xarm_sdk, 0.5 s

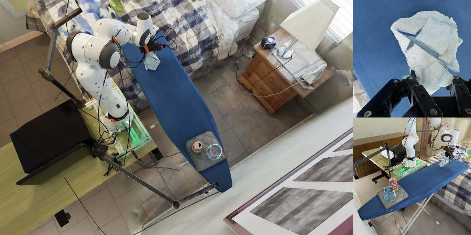R 400 256 74, 0 1 -100, -92 39 0, 44. Camera 75 -565 1271, 17 25 -95, 84 -55 0
arm.set_servo_cartesian([400.3, 256.5, 74.0, 179.9, 0.5, -112.9])
arm.set_gripper_position(431)

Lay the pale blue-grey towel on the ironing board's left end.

arm.set_servo_cartesian([436.7, 355.9, 9.6, 180.1, -0.2, -108.0])
arm.set_gripper_position(41)
